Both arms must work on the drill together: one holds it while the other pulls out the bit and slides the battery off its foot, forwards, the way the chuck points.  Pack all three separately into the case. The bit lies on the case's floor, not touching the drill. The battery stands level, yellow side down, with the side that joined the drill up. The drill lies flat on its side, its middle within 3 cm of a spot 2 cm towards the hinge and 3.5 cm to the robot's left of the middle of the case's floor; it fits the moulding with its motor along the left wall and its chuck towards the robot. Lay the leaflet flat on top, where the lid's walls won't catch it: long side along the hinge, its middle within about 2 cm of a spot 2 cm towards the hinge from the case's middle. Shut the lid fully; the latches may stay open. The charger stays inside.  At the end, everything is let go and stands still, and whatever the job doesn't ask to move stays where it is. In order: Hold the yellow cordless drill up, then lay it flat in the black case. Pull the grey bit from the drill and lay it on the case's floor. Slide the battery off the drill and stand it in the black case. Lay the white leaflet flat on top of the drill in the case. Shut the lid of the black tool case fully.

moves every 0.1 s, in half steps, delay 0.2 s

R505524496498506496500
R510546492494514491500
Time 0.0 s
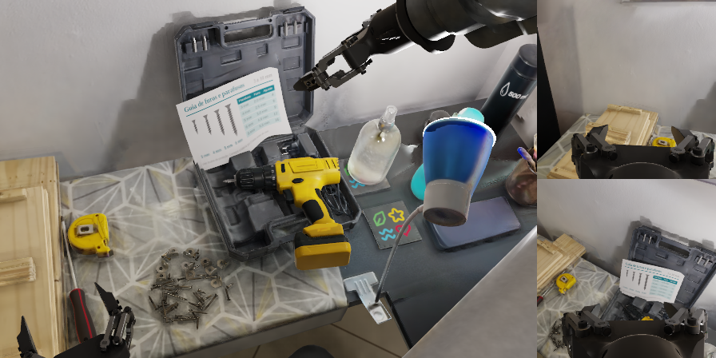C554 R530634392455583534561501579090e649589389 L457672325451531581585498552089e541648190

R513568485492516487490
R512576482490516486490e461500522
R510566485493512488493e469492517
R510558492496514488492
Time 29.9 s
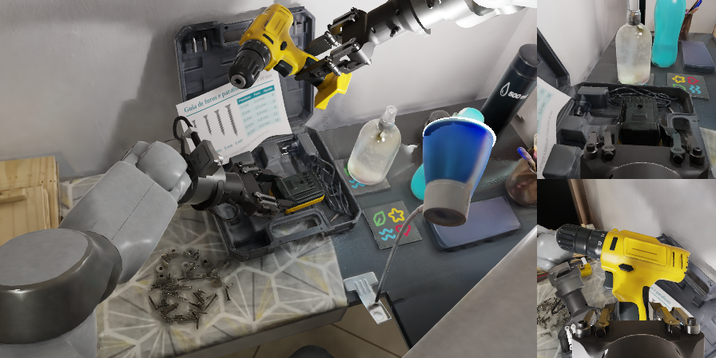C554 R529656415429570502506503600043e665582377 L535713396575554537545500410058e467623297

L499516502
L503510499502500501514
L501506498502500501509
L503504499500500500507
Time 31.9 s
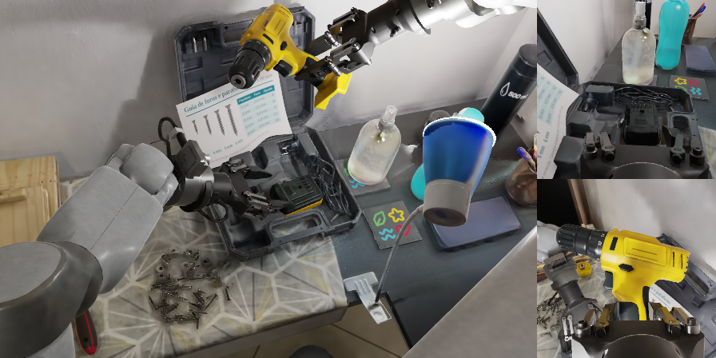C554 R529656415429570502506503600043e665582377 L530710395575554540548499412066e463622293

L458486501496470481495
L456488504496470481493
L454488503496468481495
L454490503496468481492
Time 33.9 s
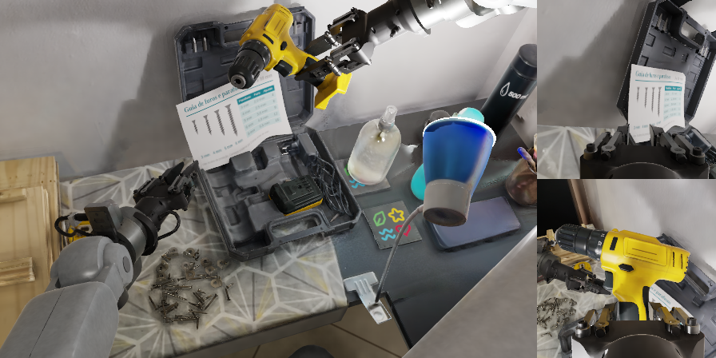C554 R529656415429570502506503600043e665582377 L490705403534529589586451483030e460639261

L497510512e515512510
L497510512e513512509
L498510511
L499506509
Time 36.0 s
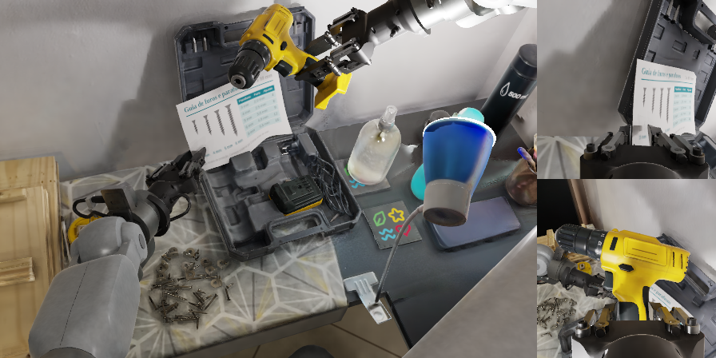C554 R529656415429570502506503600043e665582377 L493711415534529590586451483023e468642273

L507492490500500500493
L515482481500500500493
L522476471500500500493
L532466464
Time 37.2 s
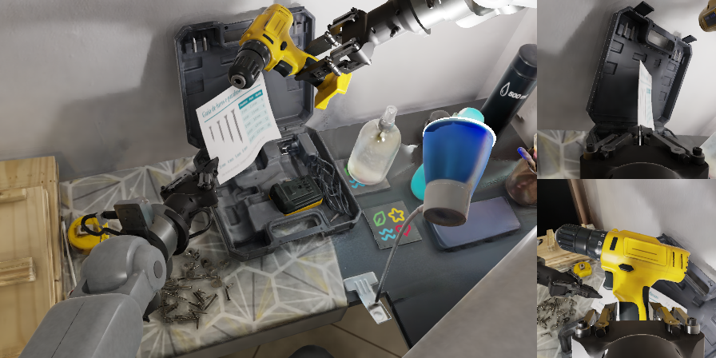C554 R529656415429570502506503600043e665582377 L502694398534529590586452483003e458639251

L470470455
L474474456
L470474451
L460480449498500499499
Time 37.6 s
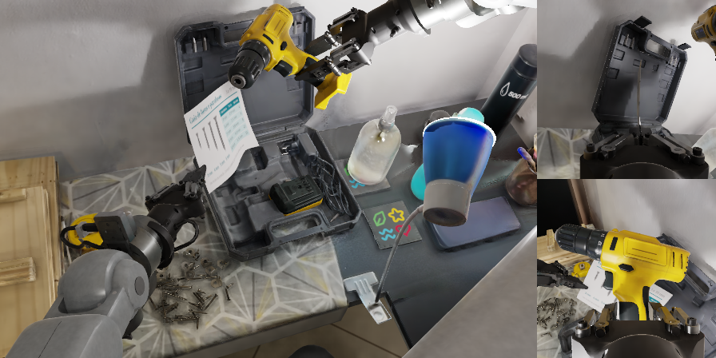C554 R529656415429570502506503600043e665582377 L497689391533529590586452484001e454635243

R500502500 L459482450493500493499e492480448
R500504500 L459480450490502486499e495478451
L468484469494500491499
R497516498502494497490 L468490476490500486499
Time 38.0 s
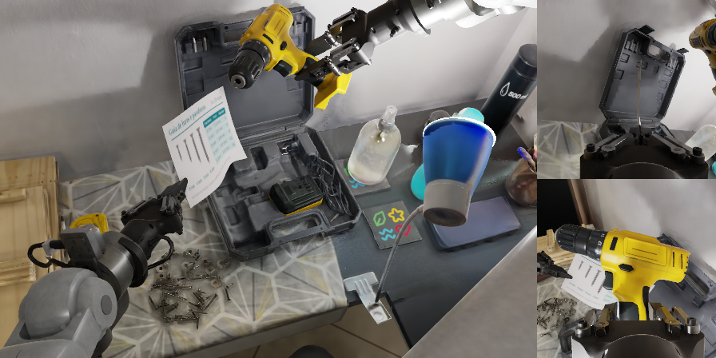C554 R529656415429570502506503600043e665581377 L490684380536531588584448484001e452629233

R493526496503488495490 L470490473482502476499
R493544493504480491490 L449490472477502473499
R492556490505474489490e426416549 L446490476477502473499
R491566492506472487490e412422551 L449490475477502473499
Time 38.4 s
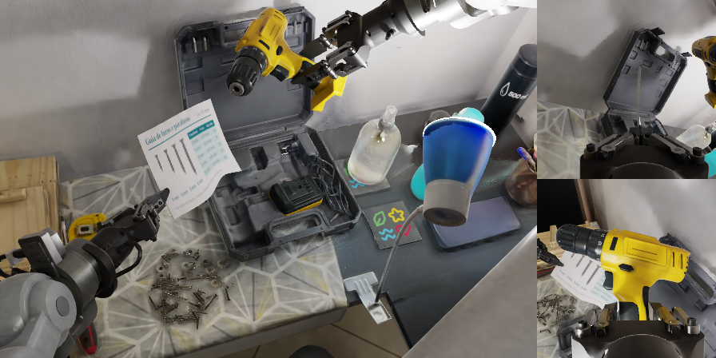C554 R527659415429571499500501600043e661576380 L483682373542534584576435489001e450626229

R494570491506472485490 L446492473476502474499
R491568492507472486490 L448492474476502474499
R487564491509470487490 L446492476477500473499
R485562490509470487490 L448492474477500473499
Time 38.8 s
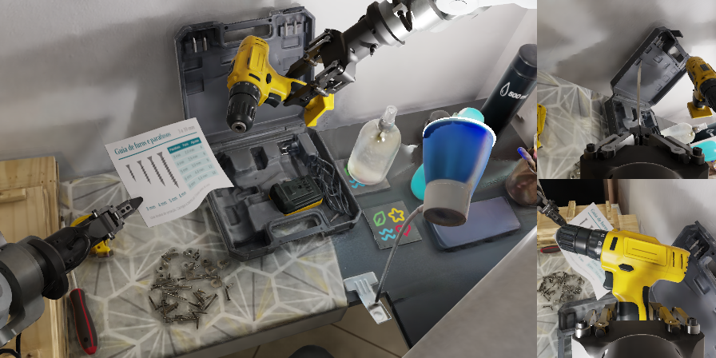C554 R525670413435575489481498598043e646564389 L475681368551538577561420499001e447621230

R487564491506472487490 L450494473477502473499e457412546
R486564493506472487490 L450494473476502474499
R487560494508474488490 L447502471476502479499
R491540496504482493490 L460508477483502489499
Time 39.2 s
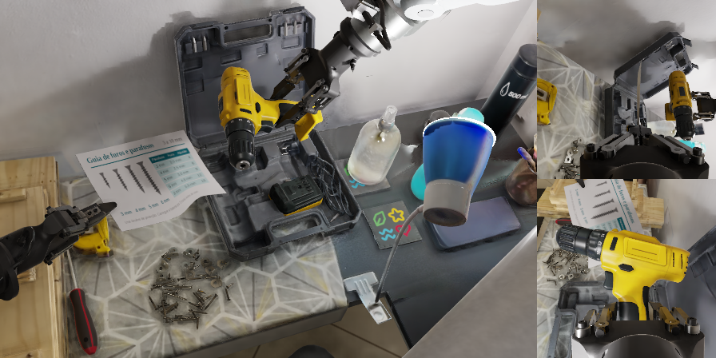C554 R522682411444581481461495592043e630561395 L467678363561537570542410511001e443612236

R492532494503486495490 L472512481486502495499
R493530500504486493490 L483504486490500493499
R492528497504486493490 L485500490492502494499
R492524497503488495490 L485502490493500493499e501464549
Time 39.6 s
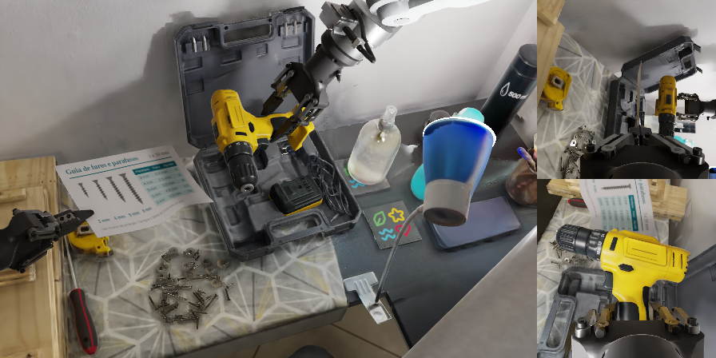C554 R521690409451584477449494586043e619562399 L460678360565538566533408520001e438595248

R496516499501494498490 L490504493495500497499
R497514501501496498490 L493506493
R496512502501496498490
R497512501502494497490 Le503478528
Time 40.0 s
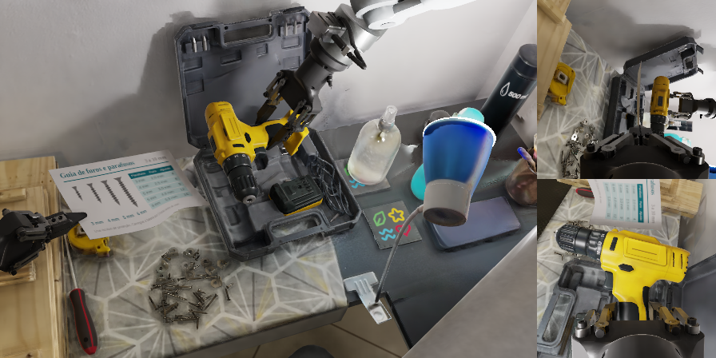C554 R520694409454585475443494582043e613563400 L458678358567538564530407523001e437588256

R497510501502494497490 Le504472534
R497510501501494498490 L499504497
R494512501503496499490
R498510503
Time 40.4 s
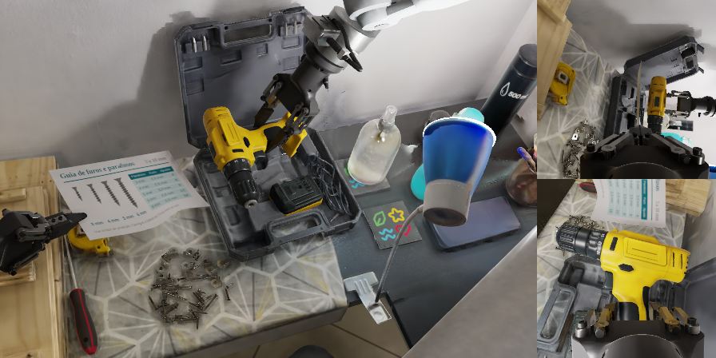C554 R519696408457586474440494580043e610564400 L458678358567538564530408523001e438586259

R499506502 Le504480529
L501496503e505480528
hold
hold
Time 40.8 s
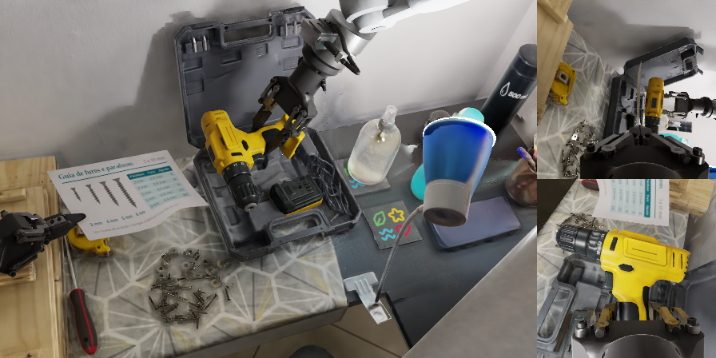C554 R519697408457587474439494579043e609564401 L458678358567538564530407523001e438585261

hold
hold
hold
hold
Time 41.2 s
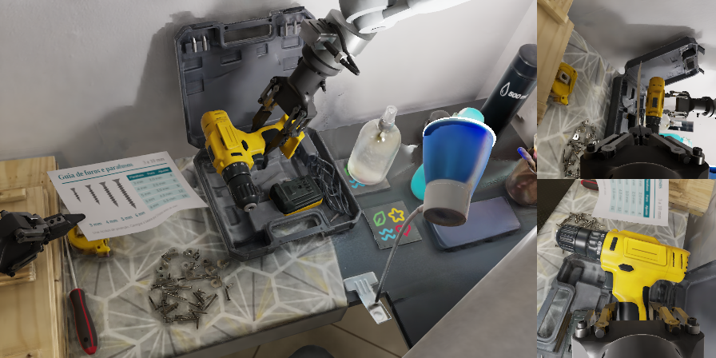C554 R519697408457587474439494579043e609564401 L458678358567538564530408524001e438584262

hold
hold
hold
R502512501502498494490
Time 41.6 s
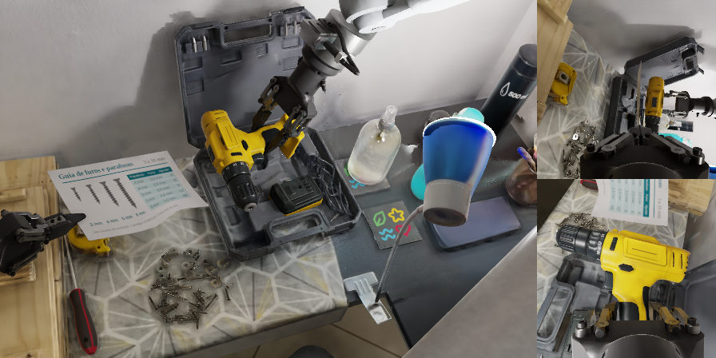C554 R519697408457587474439494579043e608564401 L458678358567538564530408523001e438583262

R502524501505498486490
R501538498506498480490
R499544494509498477490
R502548494509498477490
R499546494507498478490
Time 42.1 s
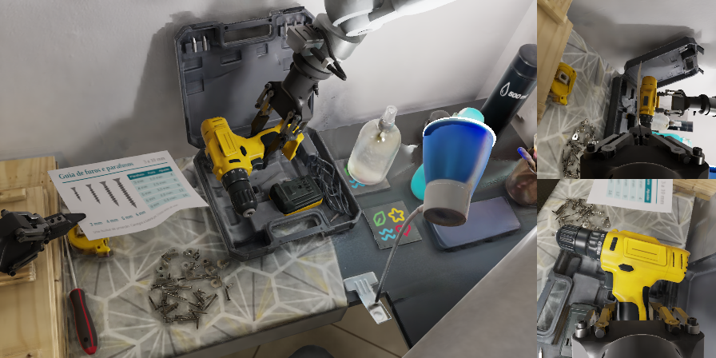C554 R519703409467592478438497579043e602565401 L458678358567538564530408523001e438583262

R501532496503500488490
R501526496503500492490
R503528499502500494490
R503524499
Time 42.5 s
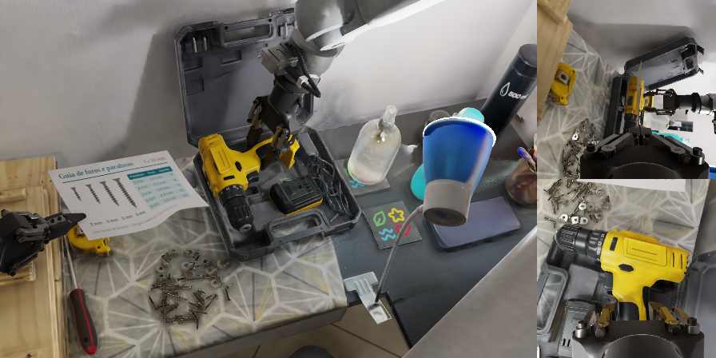C554 R519710409478596482438501578043e591567400 L458678358567538564530408523001e438583262

R504520498
R501518498
R500516500
R501514498
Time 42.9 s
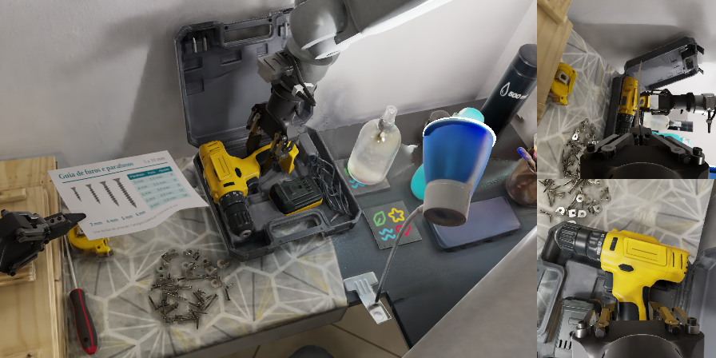C554 R519714409480596482438501578043e589569400 L458678358567538564530408523001e438583262

R501508498
R501508498
R501510498
R501514498
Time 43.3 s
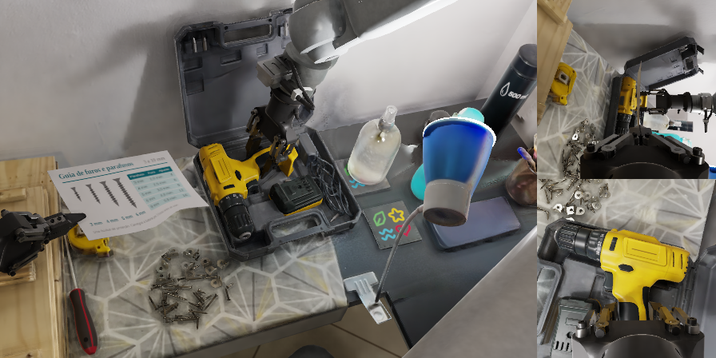C554 R519716409480596482438501578043e588571400 L458678358567538564530408523001e438583262

R501512498
R499506497501500498514
R499500497501500498512
R499500497500500500511
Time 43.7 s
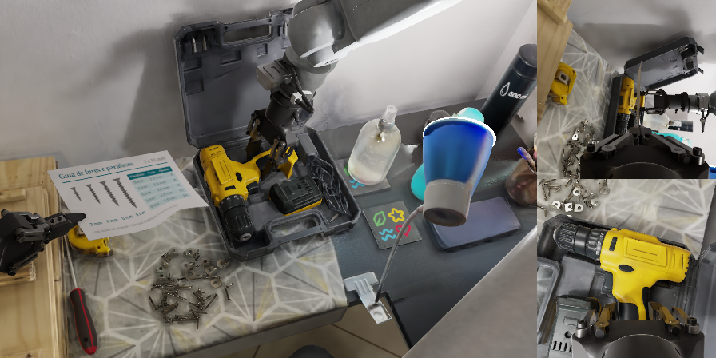C554 R520718409480596483438501578043e587572400 L458678358567538564530408523001e438583262

R507504497
R511506498
R511506498
R509504497
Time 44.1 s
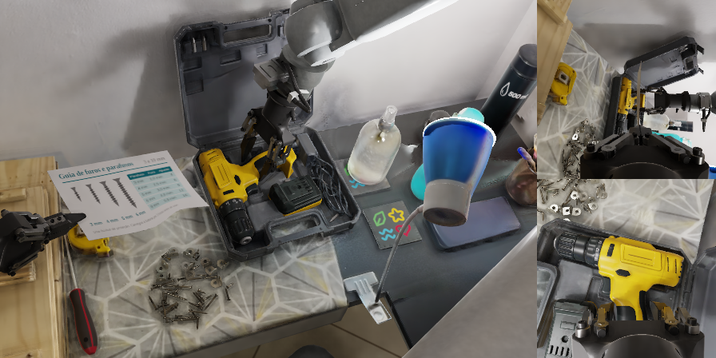C554 R518718409479596483438500578053e587572400 L458678358567538564530408523001e438583262

R507504497
R504502501
R503502502
hold
hold
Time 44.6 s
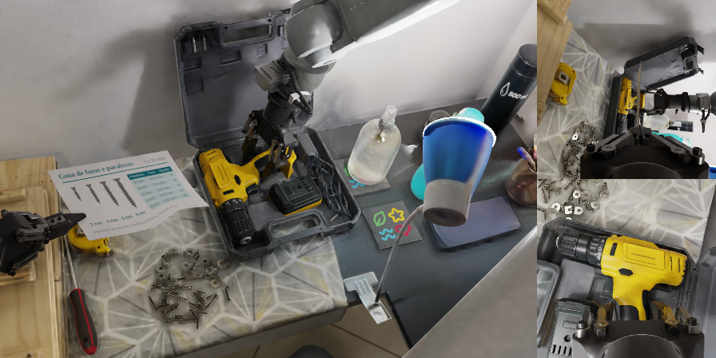C554 R519718409480596483438501578053e587571400 L458678358567538564530408523001e438583262

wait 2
R503486502
R507470504
R504446512504502501500
R502432518507504500500 Le506486526
R497424519512506503500 L507502504e509484537
R494422523517508504500 L513508506499504502499
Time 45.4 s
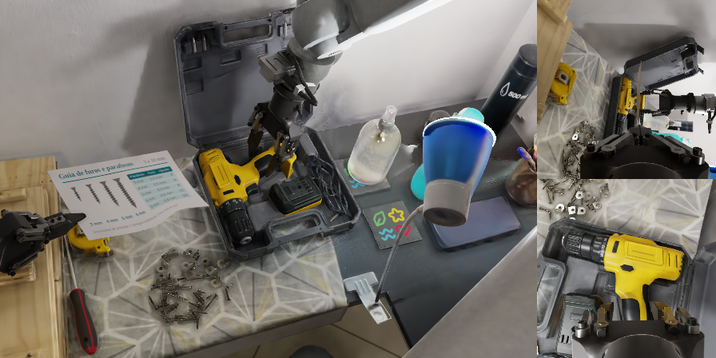C554 R521712410481597484439501579053e590567400 L458678358567537564530407523001e438583263

R494436515515506503500 L512504508
R492434516517508504496 L524506519503506502499
R492430519519510503500 L537510530505508503499
R490430515519510503500 L544510532506508502499e516504547
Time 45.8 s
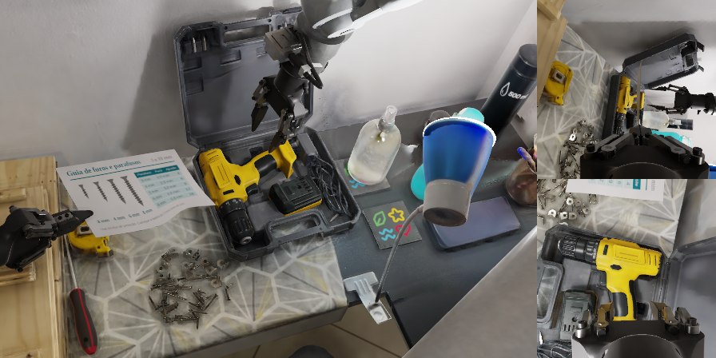C554 R521700414479598496443492582053e596557398 L461678360568538563531407522001e440582268

R489430517519510503500 L545512533506508502499e517506550
R490430515519510503500 L550516536505510503499
R486426517519510503500 L556514543507512504499
R485426514521508505495e497442472 L556512545507512504499
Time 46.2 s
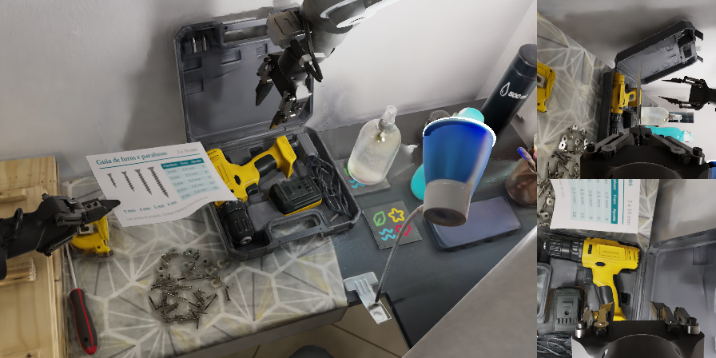C554 R520689418479597509449481584050e601549396 L469680366571537560533407517001e442583275

R484426516521508505495e486436467 L555514544507510504499
R490428518522508500500 L556514543508510503499
R491428520522510500500 L556514543508510503499
R488432518519508503500e480446462 L557512544507512504499
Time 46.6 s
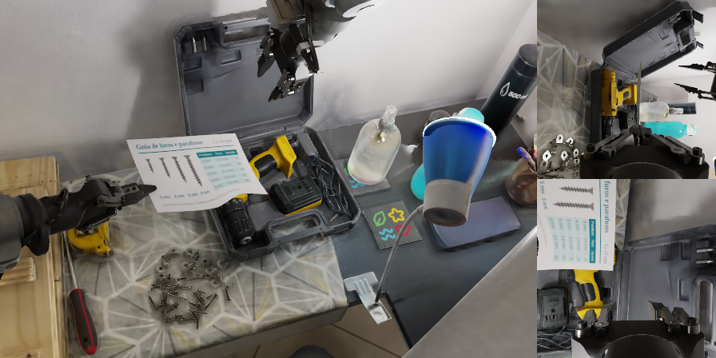C554 R519674422478594526458467584046e601539391 L482683375575536555537408509001e447587285

R483432518519508503500e469440457 L557512544507512504499
R486442534520506499500 L557516544508510503499
R479454541516504501500 L554522542508510503499e525542527
R482466541512504503500e458468469 L547520534505508503499e521538519
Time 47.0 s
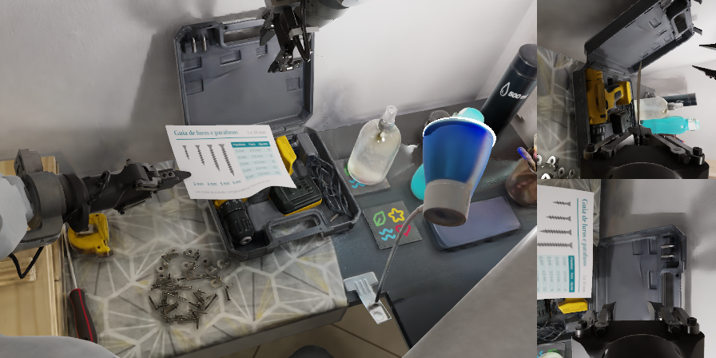C554 R518662427480590540464456582046e598530385 L494685384579535551540408502001e452592293

R478478543508504503500e445470467 L536518529
R481486550507500497500 L531518521503502502499
R480492547 L528520516
R485500536e455494484 L522516515503502499499
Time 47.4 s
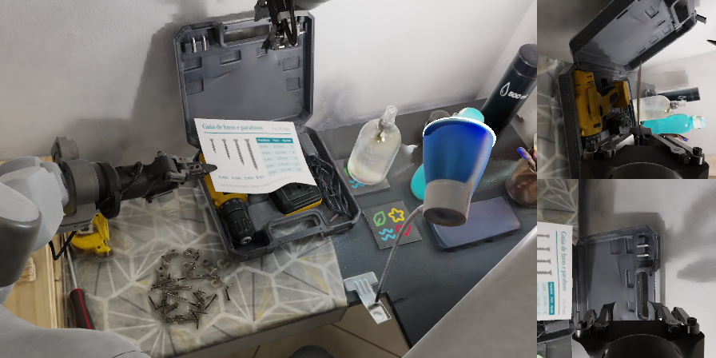C554 R515658434480587545468450581046e592525381 L502689390580535548541409497001e456598297

R491500520e455488477 L509510508e507520500
R495498518 L507508504e502518497
R492500516 L504506505
R490500518 L507508504
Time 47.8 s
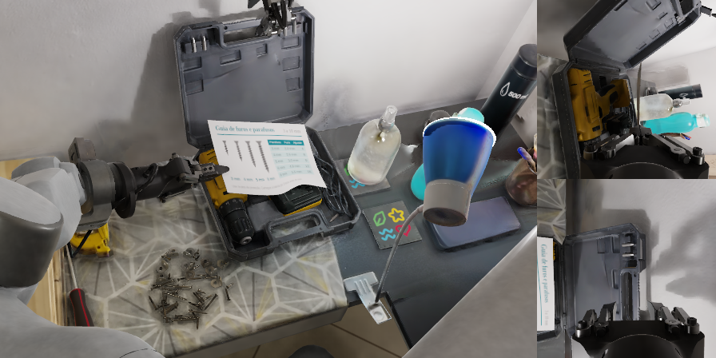C554 R512657441480586546467450580046e584525378 L507692392581535548542409495001e459602299

R493502514e478500493 L508510503
R492500512e480498491 L508508503
R495500511 L506506502
R493500510 L505504503
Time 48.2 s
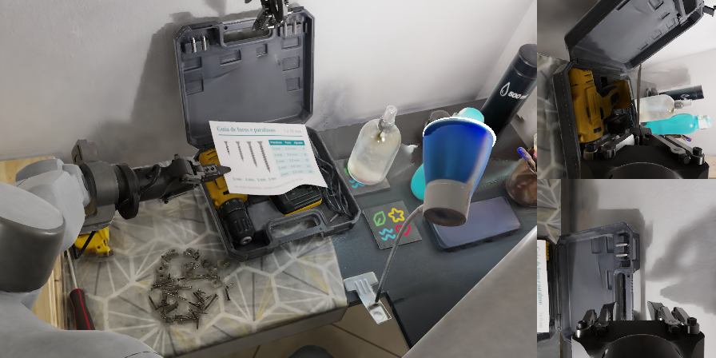C554 R511658444480586546467450580046e582525378 L508693393581535548542409496001e459604299

R493502510 L505504503
R493500507 L505504503e501512496
R496500502 L503504502e499510494
hold
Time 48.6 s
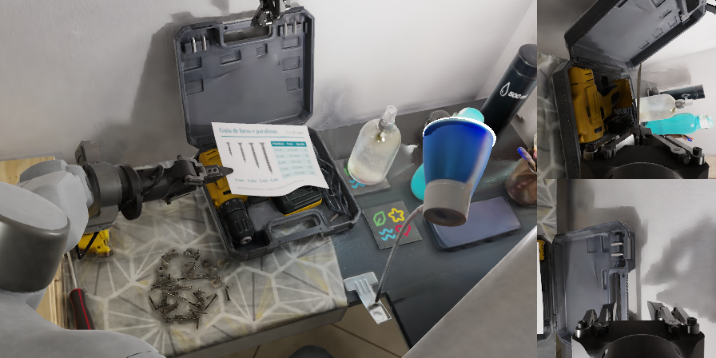C554 R510658446481586547467449580046e580526378 L509694393581535548542409496001e460605299

hold
hold
hold
hold
hold
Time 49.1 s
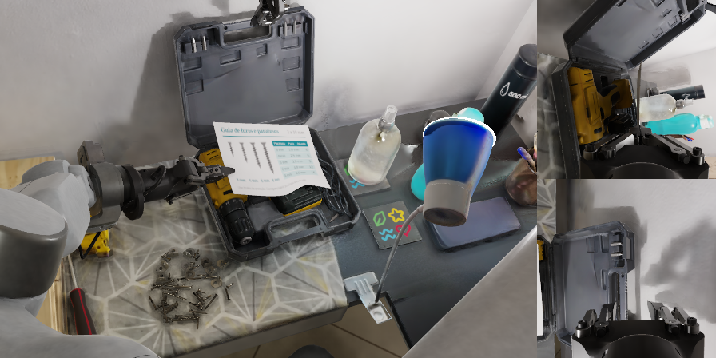C554 R510658447481586547467449580046e580526378 L509695393581535548542409496001e459606298

hold
hold
L500506500498500503514
L498512499497500505507
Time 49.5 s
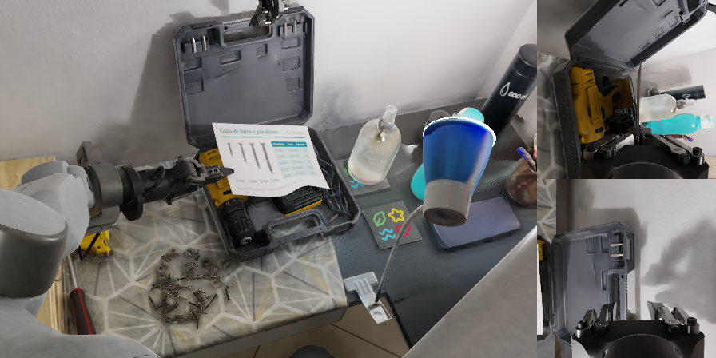C554 R510658447480586547467449580046e580526378 L509695393581535548542409496001e459606298

L498520499497500508508
L499528497497500508500
R500502500 L498530496496502509507
R500504500 L498534496495502511505
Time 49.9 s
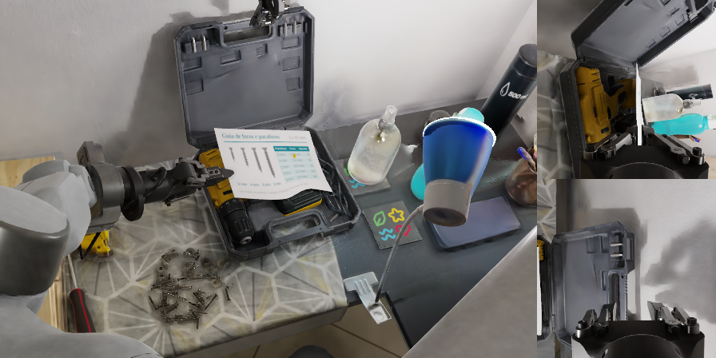C554 R510658447480586547467449580046e580526378 L509698393579538548545411497009e460606299

R500510500 L490530493495500511505e497510491
R500514500 L488526489496500509500e492510487
R500522500 L478514485
R500526500 L472508481498500503500
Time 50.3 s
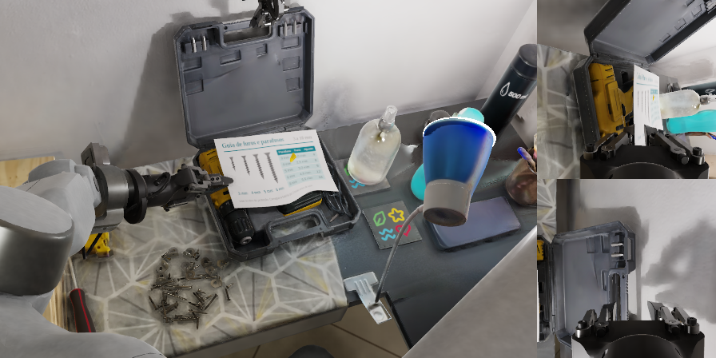C554 R510659446480586547467449580046e580526378 L508704393576545546552414499015e460606299

R501528498 L458496474498500503510
R501528498 L448484470499500502510
R498524499 L446468468500500500524
R498520499 L448462467500500500518
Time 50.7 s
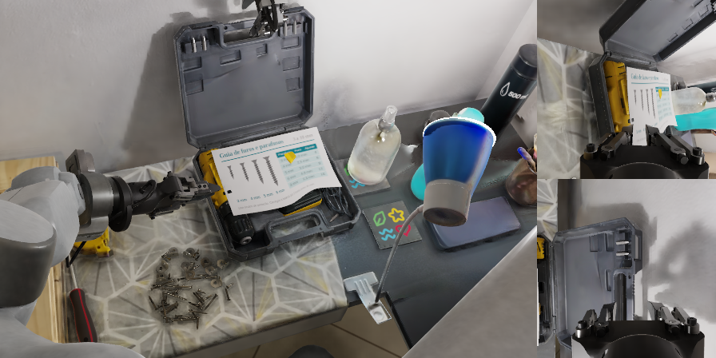C554 R510663447481586547466449579046e578529379 L501704389575547546553415500021e457605296

R498510499 L469474479500500500512
R498504499 L470474480499500502521
L469468471497502501519
L464468478500500500513
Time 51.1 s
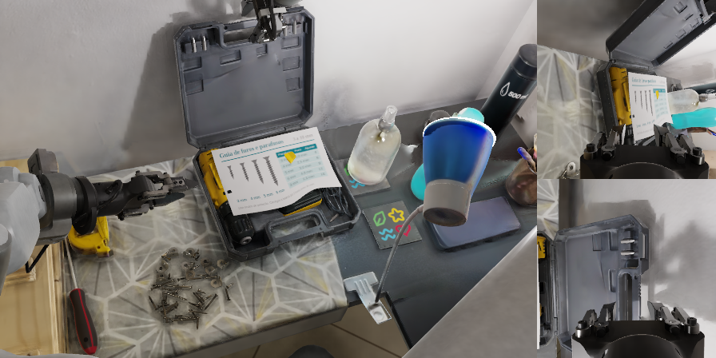C554 R510666446481586547466449579046e577531380 L492698385575547547553415500042e452600291

L469474481500500500521
L479478478498502499518
L474478482499500502513
L477482487
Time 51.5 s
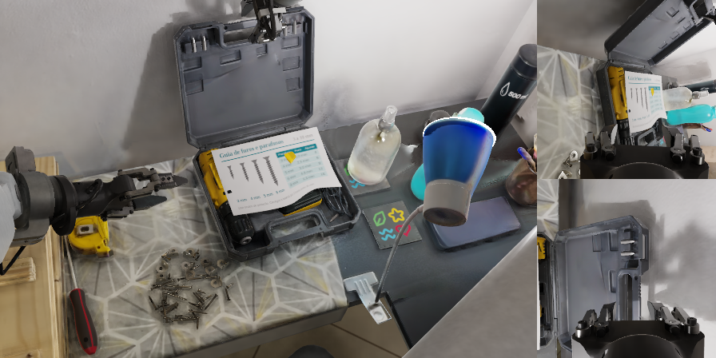C554 R510666446481586547466449579046e577531381 L487692380575547546553415500065e449595288

L491490489
L492494490498502499511
L491494489498502499511e503486509
L486494493499500502508e503482509
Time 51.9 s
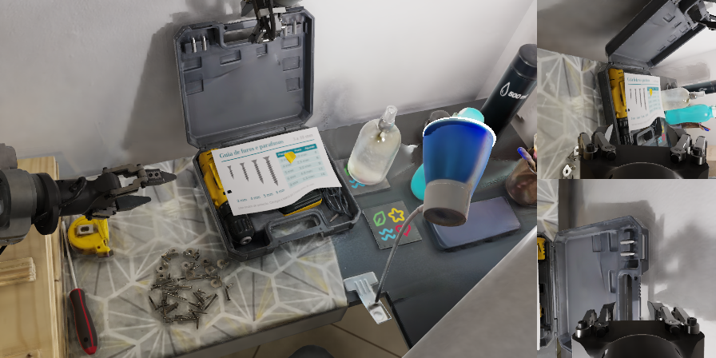C554 R510666446481586547467449580046e577531381 L483688378575547546553415500079e447591285

L489494495
L493492496
L495494494
L493494493
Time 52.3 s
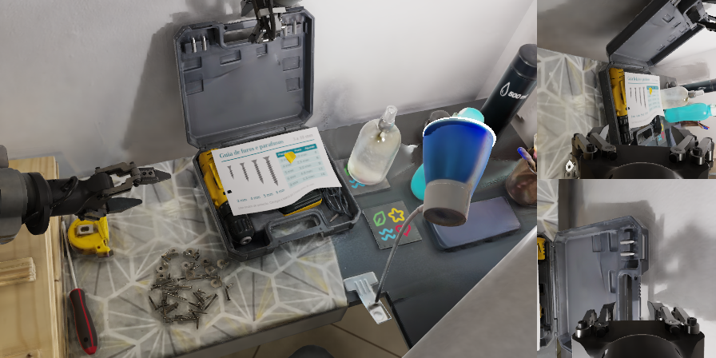C554 R510666446481586547467449580046e577531381 L480687377575548546553415500089e447589286

L493496493
L497498493e505490511
L499500494e505492511
L502502497
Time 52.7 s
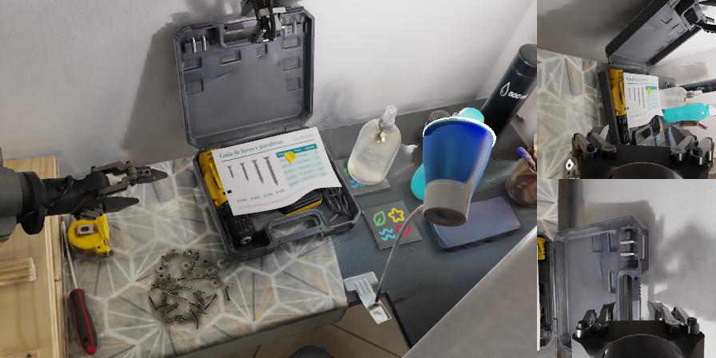C554 R510666446481586547467449580046e577531381 L479686376575547546553415500089e447588286

hold
hold
R505498489500502500495
R509496477500502500495
R515494460498500499494
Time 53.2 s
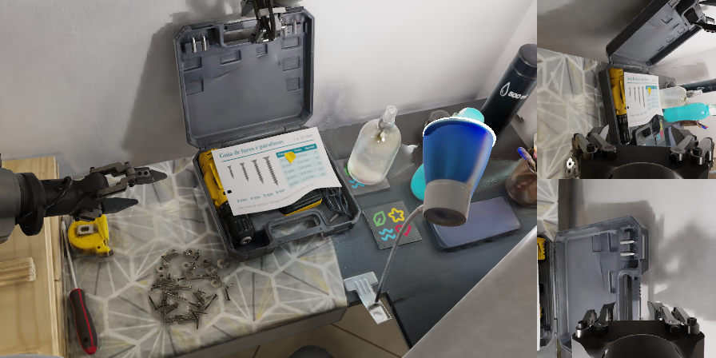C554 R510666446481586547467449580045e577530380 L479686376575548546553415501089e447587287

R520492449497498498500
R526496433494498498494
R530500421492500497495
R524506436493500496500
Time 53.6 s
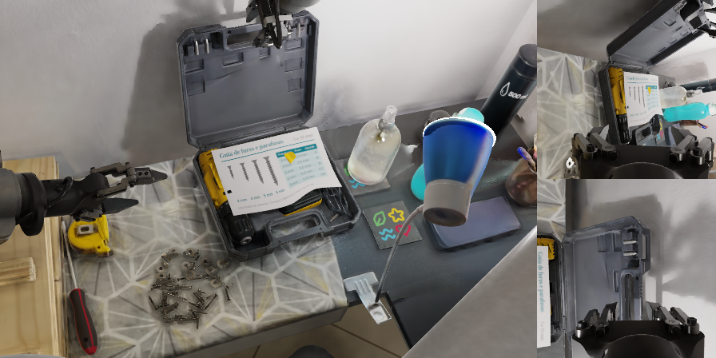C554 R512664440481586547467449579040e580527379 L479686375575548546553415501089e447587287

R525510435492500494492
R529506433495500494493
R525506435496500495495e494478477
R525512435498500496495e486482478
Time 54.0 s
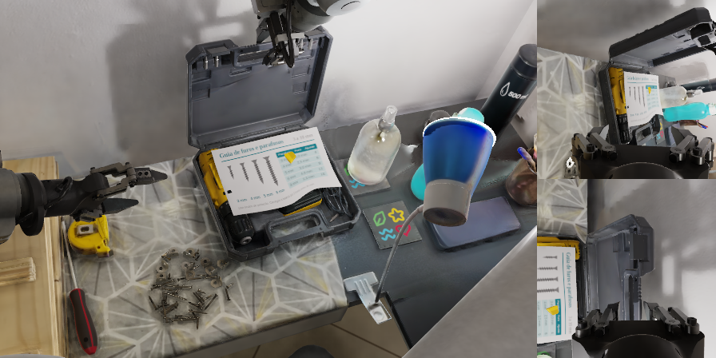C554 R517665429483588544467453582034e582524377 L479686375575548545553415501089e447587287

R525514435501500496500
R523514441499500494500
R522520440502500494500
R522524440506502495500
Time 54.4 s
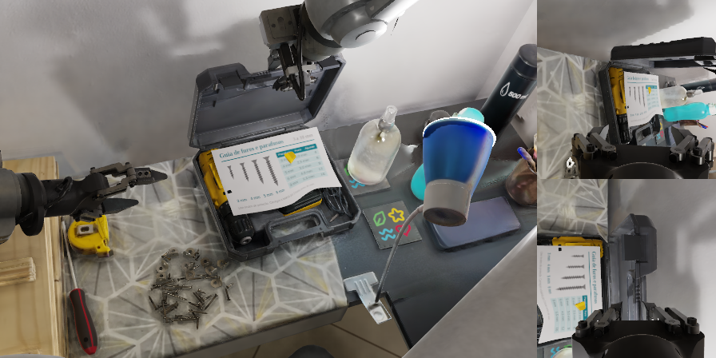C554 R522667416485589543467454583028e580521373 L479686375575548545553415501089e447587287

R520528441502500494500
R519536443502498494500
R518538445506502495500
R518538445504500493500
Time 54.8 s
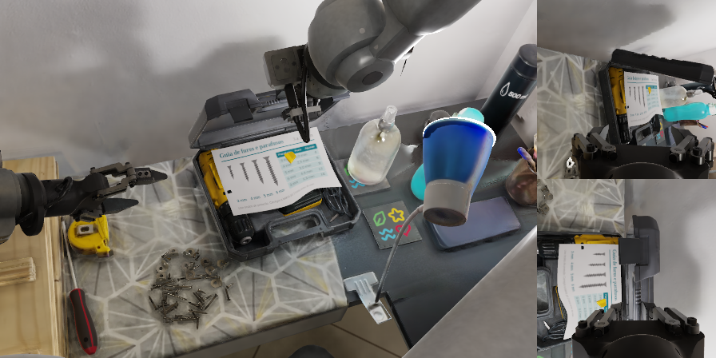C554 R525671407488588545467453582028e577522373 L479686375575548545553415501089e447587287

R517544446504498493500e460544519
R518550449506500495500e458560530
R518550449
R515554452501500496500
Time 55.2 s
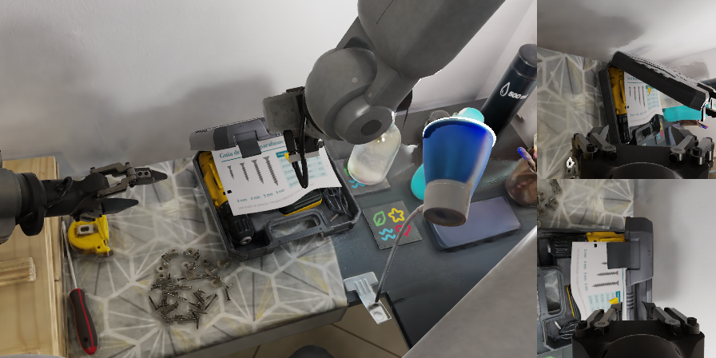C554 R527678399491585551468448580028e568529374 L479686375575548545553415501089e447587287

R514556459505502496500
R514554459503500495500e472578534
R510556463502500494500e487588544
R511566462
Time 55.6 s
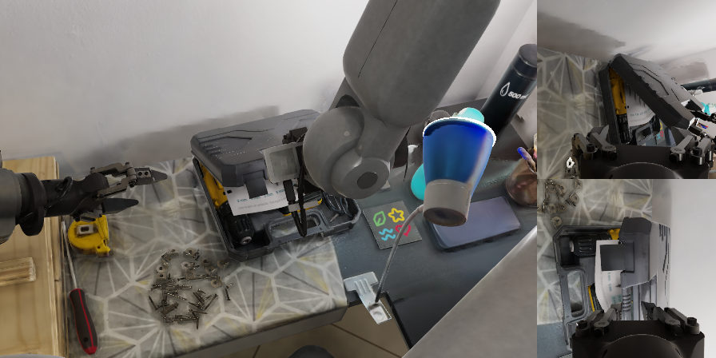C554 R530688390493584554468447579028e559540377 L479686375575548545553415501089e447587287

R507554471
R507548478501500498500e490572522
R506546480e499576526
R506546480
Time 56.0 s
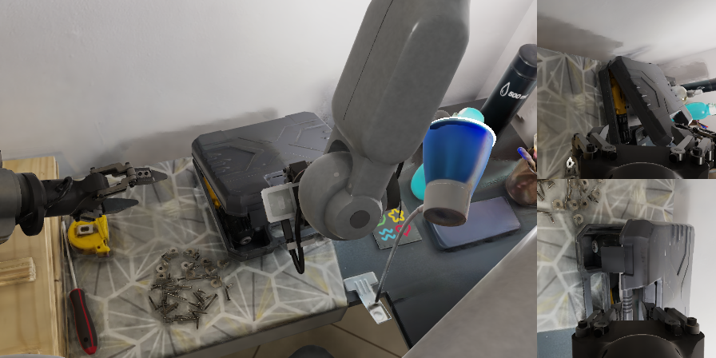C554 R532697385495584554468448579028e556553382 L479686375575548545553415501089e447587287

R506536485
R502528489
R503524492e509544516
R502520494e515544517
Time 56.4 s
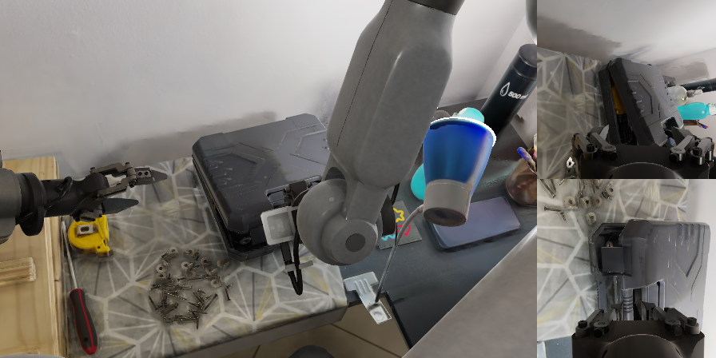C554 R533706381496584554469448579028e555566386 L479686375575548545553415501089e447587287

R503516495
R502512497
R499510497
R498510499
